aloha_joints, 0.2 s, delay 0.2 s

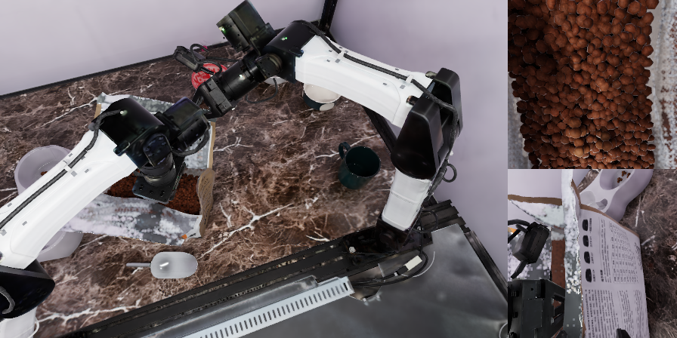R joints 36 105 96 -42 -47 9, 321 -47 260, -4 85 -52, 65 -38 -66, 31. L joints -61 127 130 -93 -10 -117, 230 47 173, 14 8 -99, 83 -56 7, 28. Camera -72 -34 790, 41 -15 -90, -32 -95 1
[-1.069, 2.217, 2.277, -1.631, -0.169, -2.041, 0.30, 0.620, 1.824, 1.676, -0.727, -0.827, 0.151, 0.33]

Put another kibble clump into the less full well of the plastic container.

[-1.043, 2.226, 2.254, -1.665, -0.141, -2.027, 0.30, 0.620, 1.824, 1.676, -0.727, -0.827, 0.151, 0.33]
